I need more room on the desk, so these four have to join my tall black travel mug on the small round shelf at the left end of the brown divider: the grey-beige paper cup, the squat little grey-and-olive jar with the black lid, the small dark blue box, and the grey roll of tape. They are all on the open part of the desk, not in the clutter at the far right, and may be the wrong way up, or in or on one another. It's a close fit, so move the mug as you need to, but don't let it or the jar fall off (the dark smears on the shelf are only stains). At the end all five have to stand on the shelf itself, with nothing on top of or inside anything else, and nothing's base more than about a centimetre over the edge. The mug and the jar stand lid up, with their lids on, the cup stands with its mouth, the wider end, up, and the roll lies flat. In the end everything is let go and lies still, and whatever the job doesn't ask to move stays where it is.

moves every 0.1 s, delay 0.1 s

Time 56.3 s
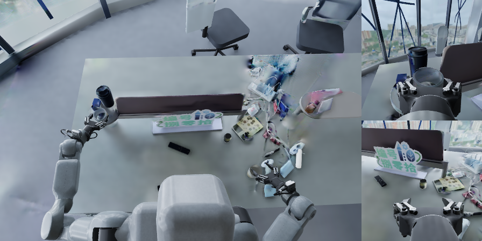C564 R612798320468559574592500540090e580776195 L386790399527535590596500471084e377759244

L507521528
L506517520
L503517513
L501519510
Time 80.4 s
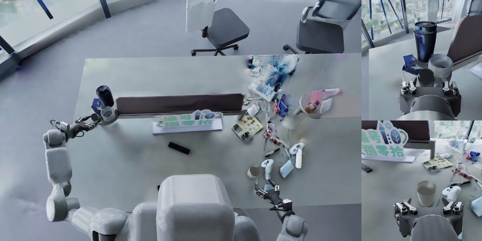C564 R622823303482562577597500523089e583752173 L368801392537558573589500455064e376754257

L485464469500500500507
L488456476501500501522
L491451481501500501519
L497469490500501500513e489481489
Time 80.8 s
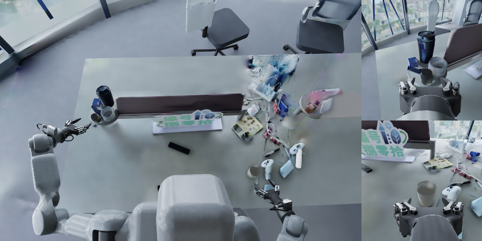C564 R622823303482562577597500523089e583752173 L363784381536558573590500455085e370748247

L499490497e494489496
L501503500
hold
L498497501
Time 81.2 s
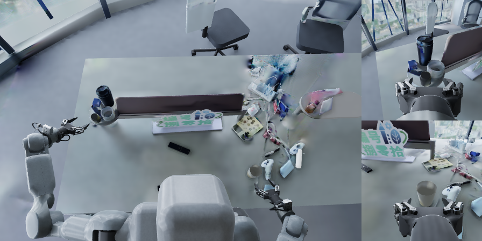C564 R622823303482562577597500523089e583752173 L363782380537558572589500454088e368745245

L498498500
L499498500
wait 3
R498511511503500501500
R496522521507500502500
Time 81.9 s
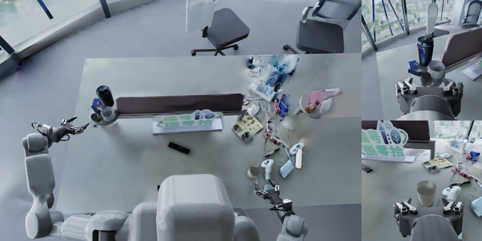C564 R622824305482560578597499523089e583754175 L363781380537558573589500455088e368745245

R494526524507500503500
R494523526507500502500e506520518
R494521530508500502500e507519520
R495513519504499502500
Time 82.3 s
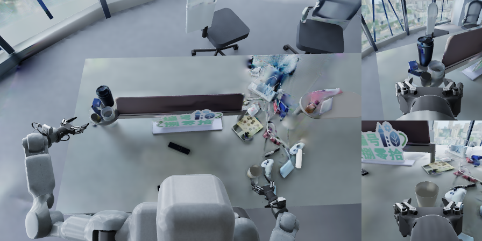C564 R619833315480551584597499523089e584761180 L363781380537558573589500455088e368745245

R497509515503500501500
R497507518504500501500
R495508517504500501500
R497506514503500501500
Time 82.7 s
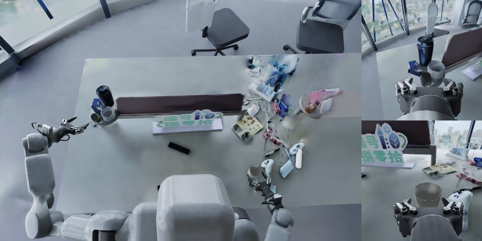C564 R618836321479547586597499524089e585765185 L363781380537558573589500455088e368745245

R499504508501500501468e505502505
R500501504500500500468e506498502
R500500501500500499477
R499501499500500500488
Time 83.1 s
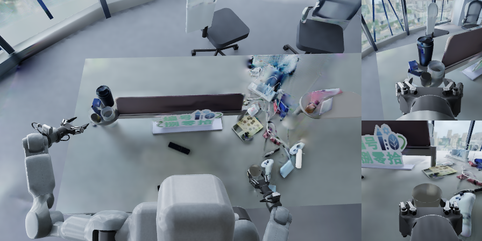C564 R618837323480546587597499523070e585766186 L363781380537558573589500455088e368745245

R499501500500500500488
R500500500500500500488
R500492500
R500485500
R501473500
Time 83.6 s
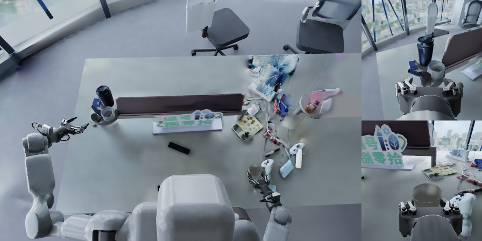C564 R617835323480546587597500523070e585765185 L363781380537558573589500455088e368745245

R500466499
R500477499
R500492499e504494497
Re504497499
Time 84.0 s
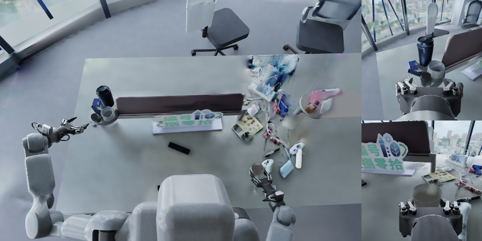C564 R618826322480546587597500523070e586762183 L363781380537558573589500455088e368745245

hold
hold
hold
R485502504500497501490e501502502
R443509511498489502490e498507505
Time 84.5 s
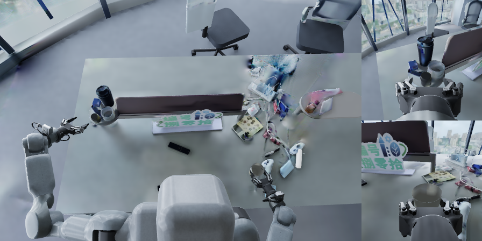C564 R616827322479546586597500524070e586763183 L363781380537558573589500455088e368745245

R391512517497478502490e494513509
R351505519498471503490e490519513
R336492513500469503490e488521515
R399487507501481503490e492514510
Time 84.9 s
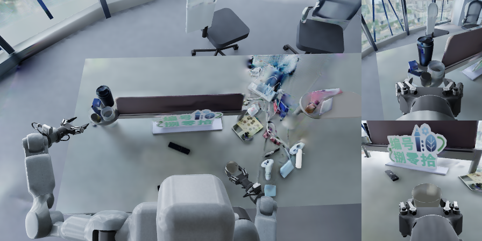C564 R564831326449550570582503557070e584767186 L363781380537558573589500455088e368745245

R406479501503482502490e492513511
R393476494503478499490e491515513
R389463493505478502490e490516514
R434472496505487501490e493510509
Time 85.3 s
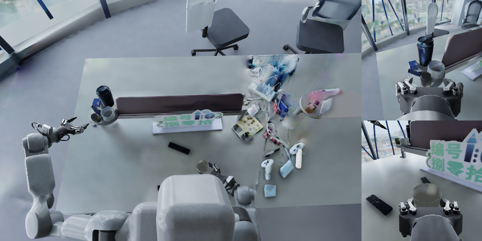C564 R524822324431547555563501578070e581772190 L363781380537558573589500455088e368745245

R473487499503495501490e497504504
R493497500
hold
hold
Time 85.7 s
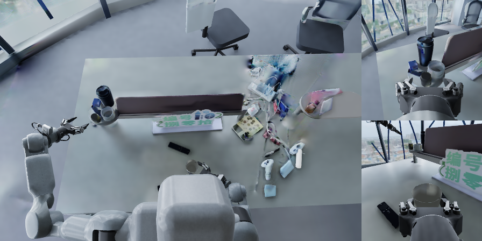C564 R518819323428545553559500581070e579774192 L363781380537558573589500455088e368745245

hold
R492510508
R483520514
R480521515e504512519
R484522511e508508516
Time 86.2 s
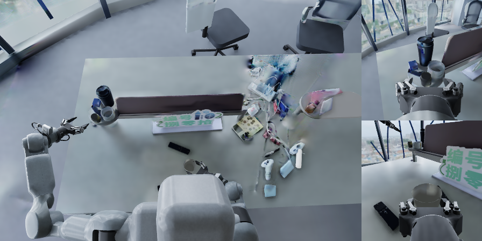C564 R513825327429545554560500580070e579777195 L363781380537558573589500455088e368745245

R489527507
R494525504
R497519503
R499514501
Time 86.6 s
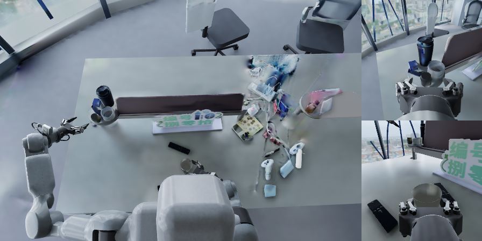C564 R510834329428545553559500580070e579779200 L363781380537558573589500455088e368745245

R500512501
R500506501500500500516e505500503
R500502501500500500516e505500502
R500500500500500499513
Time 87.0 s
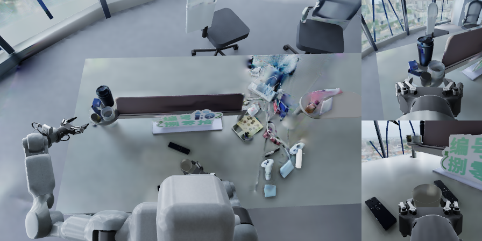C564 R510837329428545553560500580081e580780200 L363781380537558573589500455088e368745245

hold
hold
hold
hold
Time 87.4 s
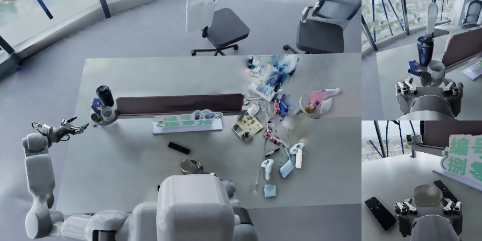C564 R510837329429545553560499580084e580779200 L363781380537558573589500455088e368745245

R505498496
R509495493
R516492488
R519489485
R524487482
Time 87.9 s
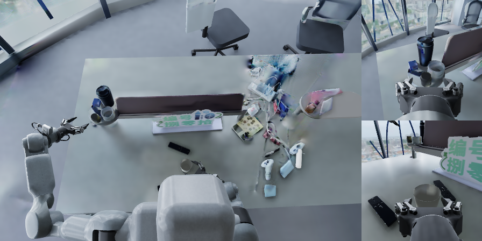C564 R515833326429545553560500580084e583776197 L363781380537558573589500455088e368745245

R524486482
R521488484e516481486
R512494490e512488493
R513483490500499499505
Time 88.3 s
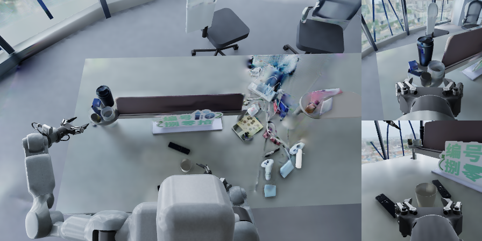C564 R522829320429546553560500580084e587769191 L363781380537558573589500455088e368745245

R517468488500499500505
R512477491
R505494496
hold
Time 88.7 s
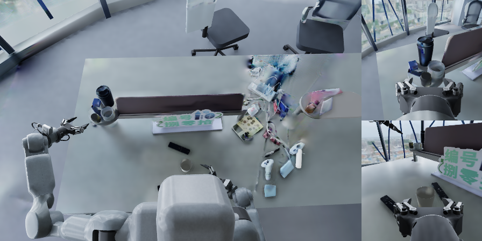C564 R526821317428545553559500581089e591765188 L363781380537558573589500455088e368745245

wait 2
R513501504499501499500e506499503
R543500516496503496500e522497513
R575492532494505492500e540494526
R590475546496505491500e550491536
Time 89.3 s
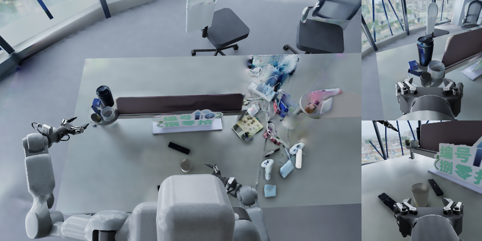C564 R541820322432552552563503578089e598763192 L363781380537558573589500455088e368745245

R581462546498504492500e546488536
R555467534500503494500e532490526
R524482517501501497500e514495512
R506496505
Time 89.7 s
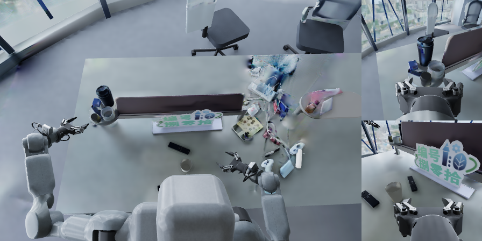C564 R563809335439558554566500575089e610760202 L363781380537558573589500455088e368745245

R501500502
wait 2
L505505501e501501499
L519517502499502503500e502503499
L542535502497506506500e503506500
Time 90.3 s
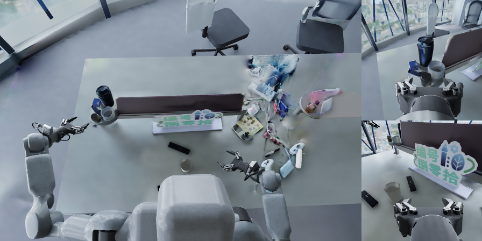C564 R564809336439558554566500575089e611760203 L365783381536559573589501455088e369745245

L567551500496510507500e505509501
L589561494496513507500e506511501
L608566484497516507500e507513500
L624566471497518505500e508514500
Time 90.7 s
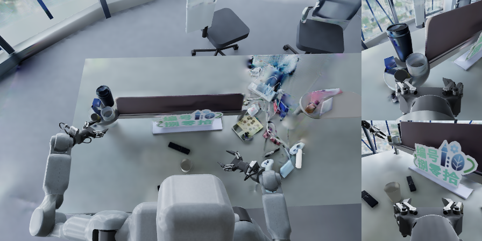C564 R564809336439558554566500575089e611760203 L396806380539566564581509442088e370749245

L636561455498519502500e508514500
L642550441499520499500e508514499
L642537427500519496500e509514498
L634522420500517494500e509513498
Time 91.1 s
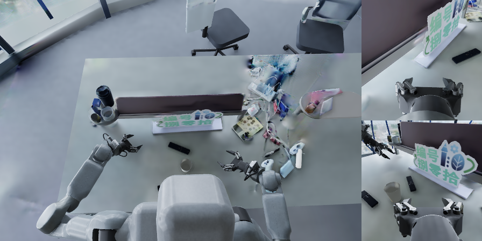C564 R564809336439558554566500575089e611760203 L450827360553567552564509424088e373754245

L622508415500515492500e508512498
L603495420500513491500e507511498
L582489428499510491500e506509498
L560487446499507492500e505507499
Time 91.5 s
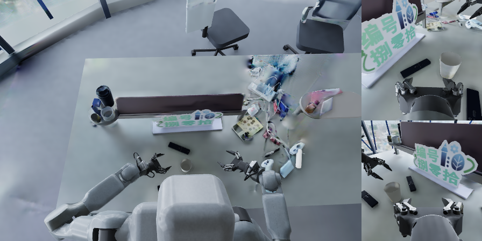C564 R564809336439558554566500575089e611760203 L492828329568561542551503414088e376758244

L536490466499504495500e503504500
L515495487e501502500
L504498497
hold
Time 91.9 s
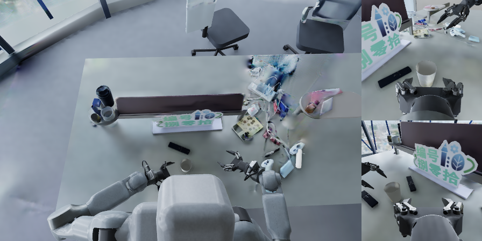C564 R564809336439558554566500575089e611760203 L501826321571558539548500412088e378761245

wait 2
L511508508
L520517515
L517517514
L514517513
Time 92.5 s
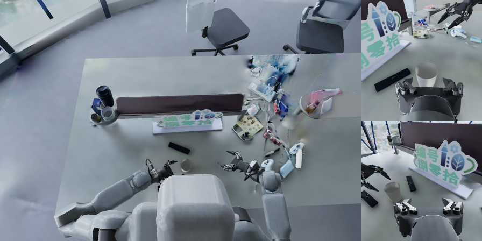C564 R564809336439558554566500575089e611760203 L507830325572558539548500412088e383766247

L517518513
L518516511
L513514508
L510510507
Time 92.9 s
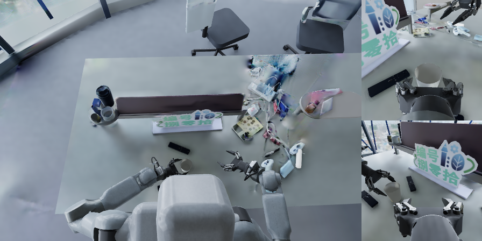C564 R564809336439558554566500575089e611760203 L513836329572558539548500412088e389771251

L508509505
L504505503500501500468e502500508
L501502501500501500468e499498506
L499500502501500500477
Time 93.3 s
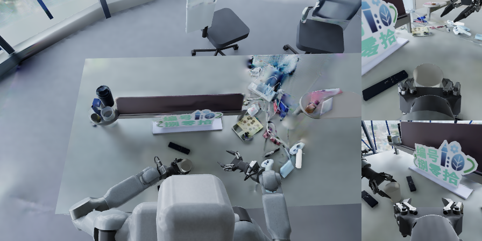C564 R564809336439558554566500575089e611760203 L516837330572558538547499412071e391773253

L498502501501500500486
L498502500500500501486
L498503500500500501486
L499493500
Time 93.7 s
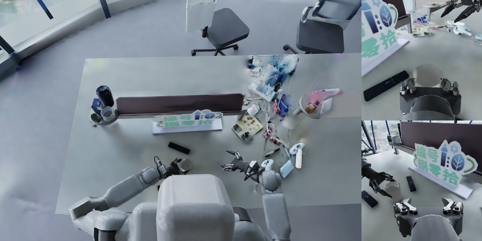C564 R564809336439558554566500575089e611760203 L515838330572558539547500412071e391772254

L500486500
L501473501
L501464502
L501455503
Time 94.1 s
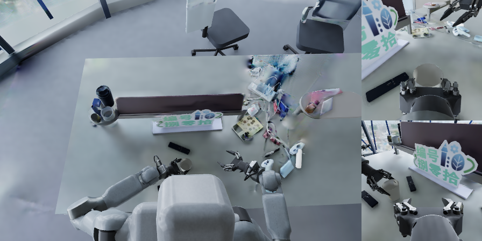C564 R564809336439558554566500575089e611760203 L515830330572559538547500412071e389770254

L502450503e490487512
L503447503e489485515
L502448501
L502468500
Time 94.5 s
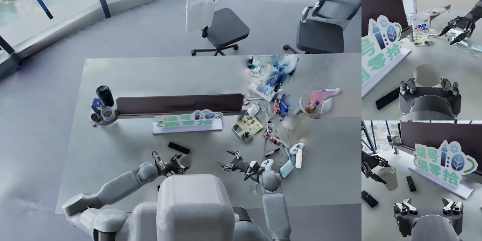C564 R564809336439558554566500575089e611760203 L515811330571559538547499412071e386767257

L502486502
hold
hold
L500498501
L500498501
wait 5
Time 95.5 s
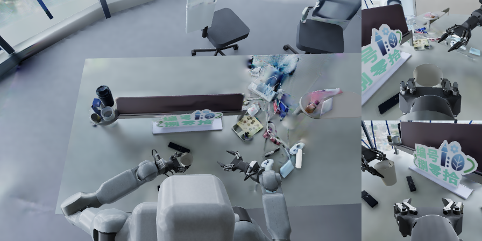C564 R564809336439558554566500575089e611760203 L515808330572558539547500412071e384765257

L487497506500495500490
L473495513500491500490
L467495514499490500490
L481496508500494500490e486483500
L481496508500494500490e485480503
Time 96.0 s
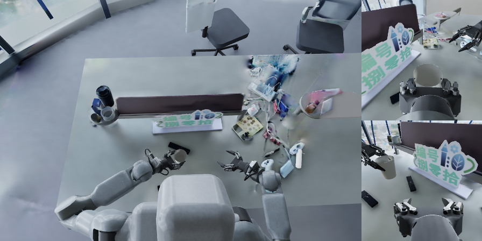C564 R564809336439558554566500575089e611760203 L504806336567558547558500418071e380761254

L474495512500492500490
L468494516501490500490
L482496508500494500490
L481497507500494500490e489483500
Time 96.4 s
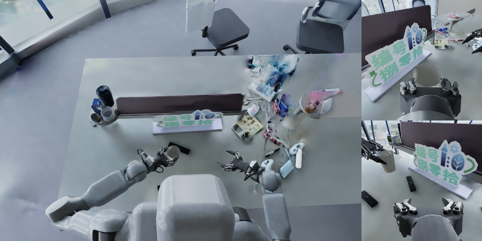C564 R564809336439558554566500575089e611760203 L494804341561558555567501425071e375754252

L474495511500491499490e486478499
L467494515500489500490
L482496508500494500490
L481496509500494500490
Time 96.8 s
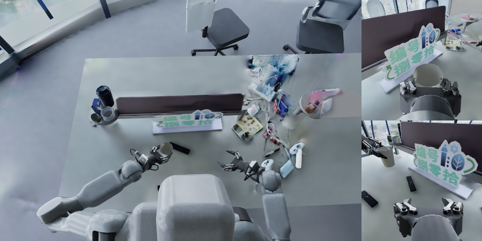C564 R564809336439558554566500575089e611760203 L484802346554558562575500434071e371748251

L474495512500491500490
L467494515500490500490e490480496
L481497508500494500490e492484501
L479497510501494501490
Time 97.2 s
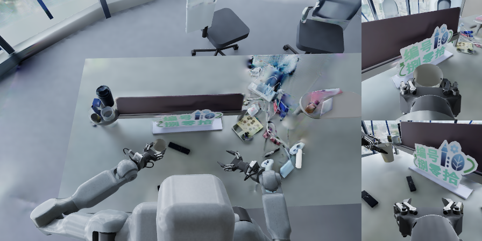C564 R564809336439558554566500575089e611760203 L473799351546558568583501444071e368743249

L475496512500492499490
L467494516500489500490
L479498509500493500490
L480497509500494500490
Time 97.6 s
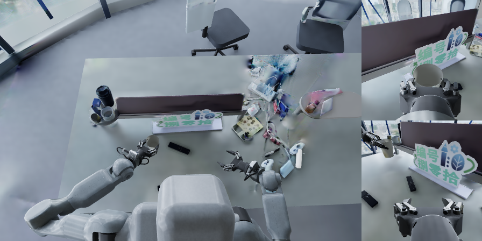C564 R564809336439558554566500575089e611760203 L463797355538557573589500453071e366739248

L472497512499491500490
L465495517500489500490
L479497510500494500490
L479498510500493500490e497491501
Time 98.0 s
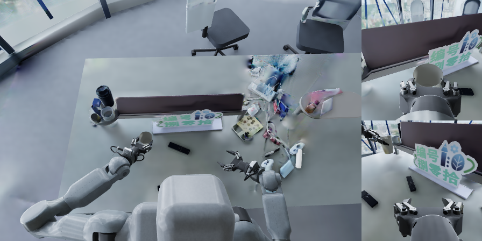C564 R564809336439558554566500575089e611760203 L453795360530557576593500464071e365736246

L472496513500491500490
L465494517500490501490
L478497511500493500490
L479496511501493500490
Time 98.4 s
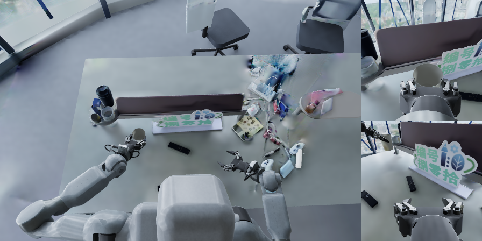C564 R564809336439558554566500575089e611760203 L443793365520558579597500475071e364733246

L472495513500491500490
L465494517500489500490
L477495512501493500490
L478496511501493500490
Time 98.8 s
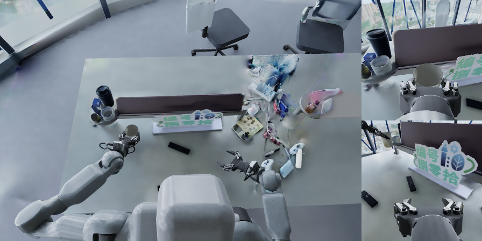C564 R564809336439558554566500575089e611760203 L432791370511558581599500487071e363732246

L471495513500491500490
L466493517500489501490
L478496511500493501490
L481496511500494500490
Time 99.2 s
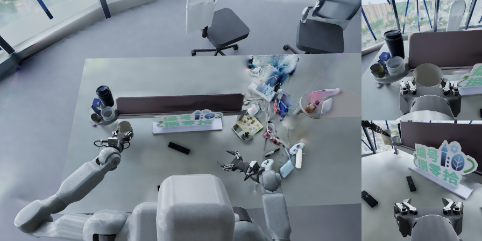C564 R564809336439558554566500575089e611760203 L421789374500558582600501499071e364732247

L473496514500491499490
L466493518501489500490
L479496511501493500490
L480496511500494500490
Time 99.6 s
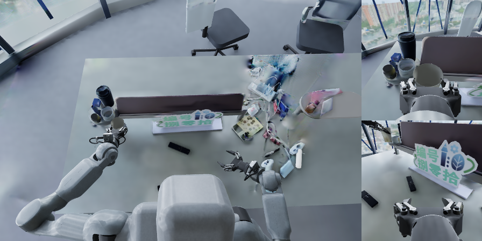C564 R564809336439558554566500575089e611760203 L411787379491557581599501511071e364733248

L473496513500491499490
L465493517501489500490
L479496511500493500490
L480496511500493500490
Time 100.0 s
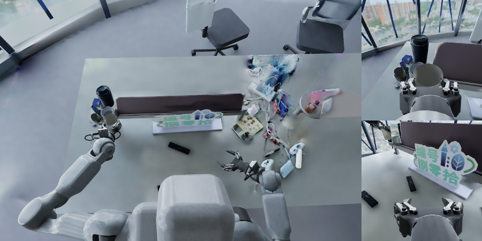C564 R564809336439558554566500575089e611760203 L400785384481558580597501522071e365735251

L473495514500491499490e502501510
L466494517500490499490e503501512
L478496511500493500490
L480499510500493500490
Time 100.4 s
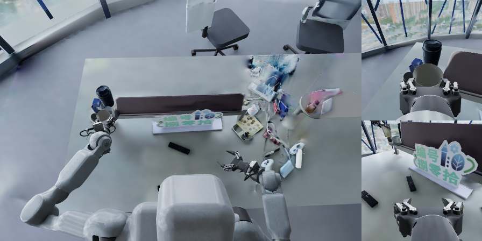C564 R564809336439558554566500575089e611760203 L390783389472558577594500534071e366736254

L474496513500491500490
L468494515500490500490
L479496511500493500490
L483498509500494500490
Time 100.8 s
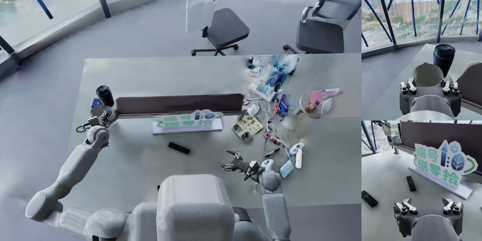C564 R564809336439558554566500575089e611760203 L380781393463558573590501544071e367738258

L484499508500495499490e501498509
L484498508500495499490e501496508
L485498506500496500490
L489499505500497500490
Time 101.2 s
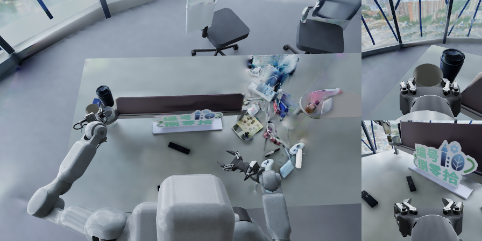C564 R564809336439558554566500575089e611760203 L374779396459558571587500550071e368738261

L493501504500497500490
L494501504
L495501504500498500490
L494500503
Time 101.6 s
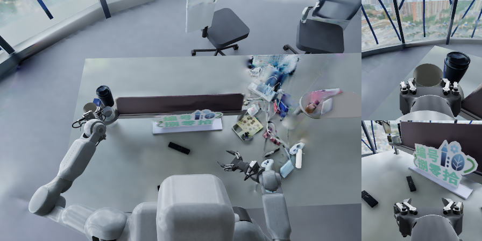C564 R564809336439558554566500575089e611760203 L371779397457558569585500553071e369738263

L496500503500498500490e500495504
L495500503e499494504
L495500502
L497501500
